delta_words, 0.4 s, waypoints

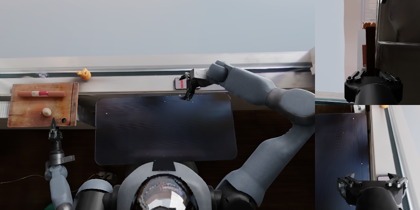R 102 1112 330, -50 87 0, 0 0 100, 102. L -597 1198 178, -15 -3 99, 3 100 3, 24. Camera 1225, -1 98 22, 100 1 0

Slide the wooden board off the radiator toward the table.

R right 0 tipaway 0 open 1 L right 5 down 1 near 7 tipnear 1 cw 1 close 24
